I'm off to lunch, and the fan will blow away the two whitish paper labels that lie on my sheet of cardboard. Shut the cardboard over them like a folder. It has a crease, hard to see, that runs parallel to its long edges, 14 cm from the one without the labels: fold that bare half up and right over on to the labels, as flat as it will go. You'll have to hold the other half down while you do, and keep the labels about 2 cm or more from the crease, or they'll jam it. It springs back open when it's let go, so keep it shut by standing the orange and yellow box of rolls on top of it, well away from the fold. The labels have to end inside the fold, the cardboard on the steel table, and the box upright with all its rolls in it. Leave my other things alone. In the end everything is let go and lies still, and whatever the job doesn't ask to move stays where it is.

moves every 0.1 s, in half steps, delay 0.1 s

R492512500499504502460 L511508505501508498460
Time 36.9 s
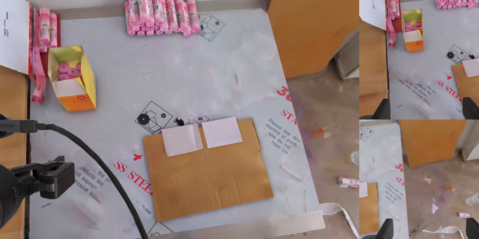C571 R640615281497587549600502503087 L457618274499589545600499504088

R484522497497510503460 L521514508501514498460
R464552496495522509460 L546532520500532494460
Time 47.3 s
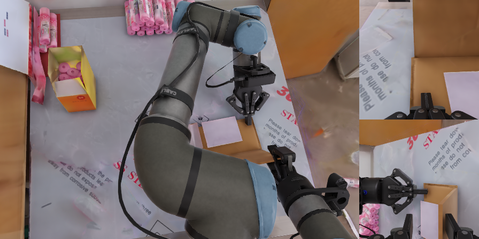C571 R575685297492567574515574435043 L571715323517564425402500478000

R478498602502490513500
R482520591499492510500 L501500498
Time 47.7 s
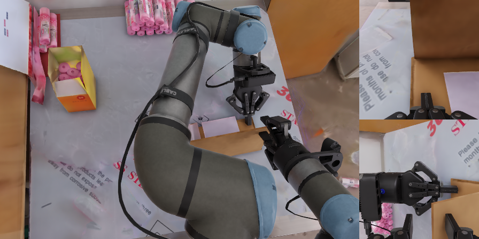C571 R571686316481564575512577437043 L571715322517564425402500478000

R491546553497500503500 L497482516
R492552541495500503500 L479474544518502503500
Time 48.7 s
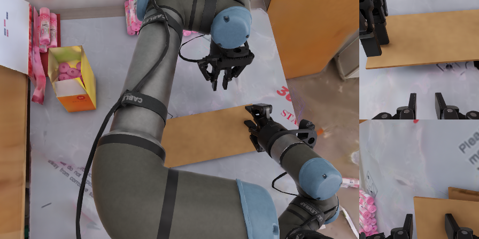C571 R568706328479570569510571431043 L540694344507593463401501483039

R502510501 L380416502520502504500
R502504501 L379416502520502504500
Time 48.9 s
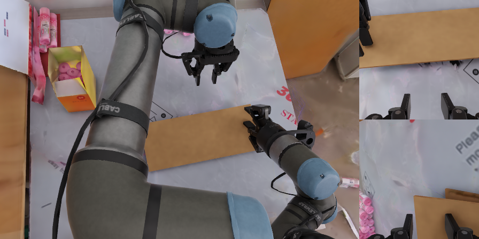C571 R568706328479570569510571431043 L532689344506594467401501484041

R502504501 L378416504520502504500
R502504501 L380416502520502504500
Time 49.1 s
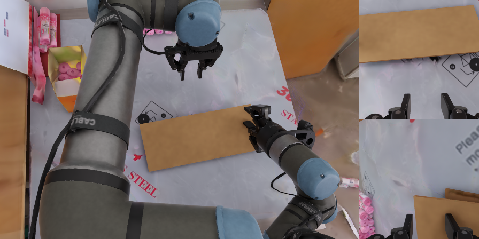C571 R568706328479570569510571431043 L521682344505596473401501485041

L380416502520502504500
L379418502520502504500
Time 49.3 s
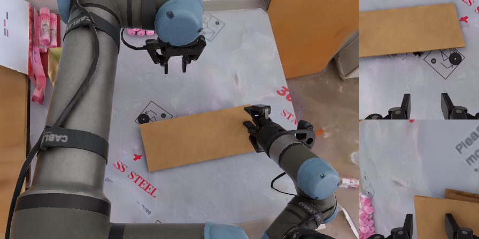C571 R568707328479570568510571431043 L510674344504598479401501485041

L376418503520502504500
L372434502520502504500
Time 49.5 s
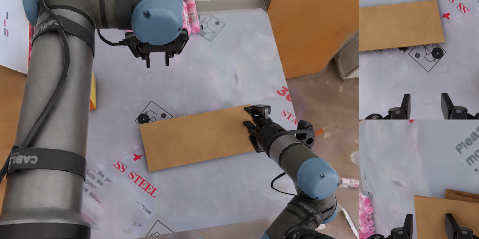C571 R569707328479570568510571431043 L499667344503599485401500486041

L366448500518502503500
L360474501514502502500
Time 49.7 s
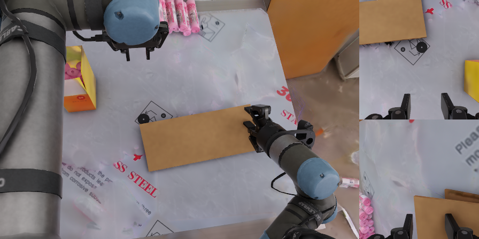C571 R569707328479570568510571431043 L484661344501600492401500487041

L360490502512502501500
L377504501510500501500
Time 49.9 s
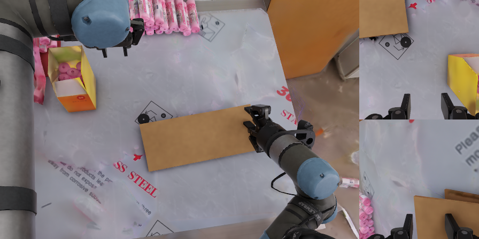C571 R569707328479570568510571430043 L474660345501600495401500487041

L396506501510500501500
L431504501
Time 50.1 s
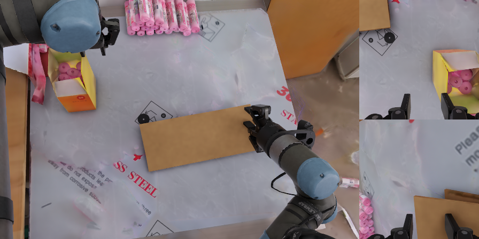C571 R569707328479570568510571430043 L463661345501600498401500487041

L452500500
L481496501
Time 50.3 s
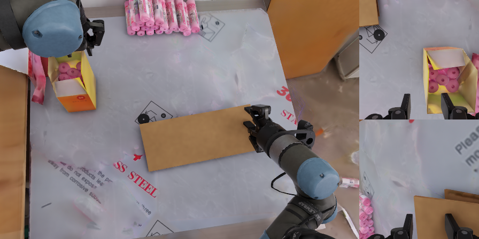C571 R569707328479570568510571430043 L456662345501600500401500487041

L492498500
hold
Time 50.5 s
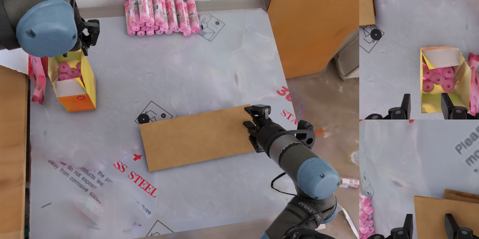C571 R569707328479570568510571430043 L455661345500600500401500487041

hold
L501496502
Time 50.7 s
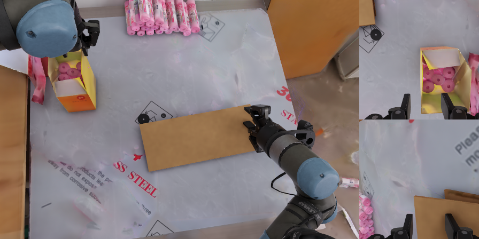C571 R569707328479570568510571430043 L455662345501600500401500487041

L501496502
L502496501
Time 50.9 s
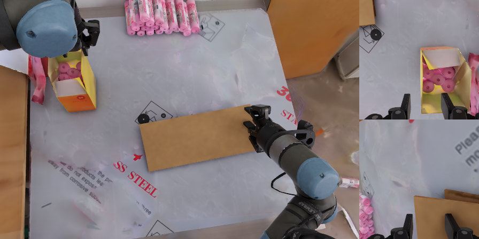C571 R569707328479570568510571430043 L455661345500600500401500487041

hold
hold
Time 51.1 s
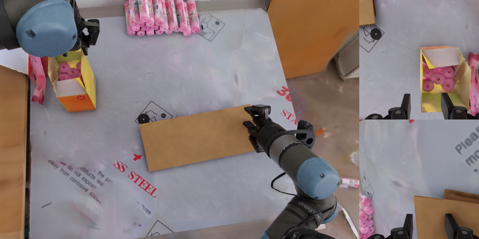C571 R569707328479570568510571430043 L455661345500600500401500487041

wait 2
L503510497
L506522495
L509544492
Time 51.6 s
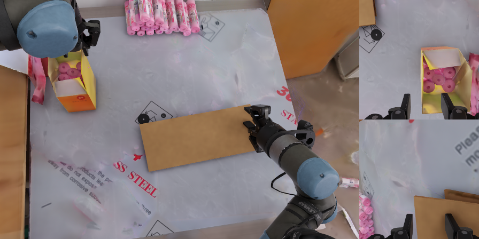C571 R569707328479570568510571430043 L455662344501600500401500487041

L510556493
L508564494
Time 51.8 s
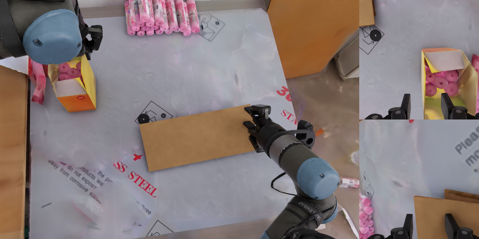C571 R569707328479570568510571430043 L456668343501600500401500487041

L504562499
L500554500
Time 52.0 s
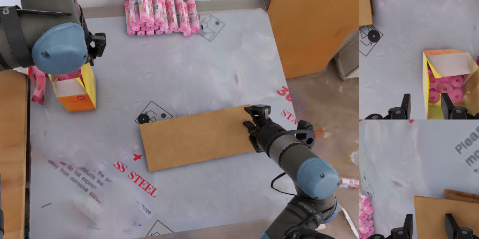C571 R569707328479570568510571430043 L457672343500600500401500487041

L500544500
L500524500500500500460
